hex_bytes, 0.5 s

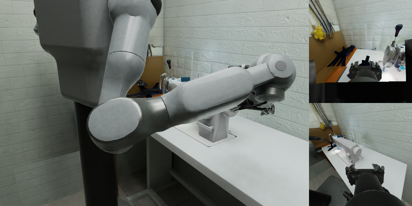R 319 276 733, 19 59 78, 97 1 -25, 89. L -65 323 1345, 62 46 64, 71 0 -70, 59. Camera 483, 0 31 95, 100 0 0

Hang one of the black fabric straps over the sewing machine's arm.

8008008008008008000005DB7EC8AC84F9E97CA557
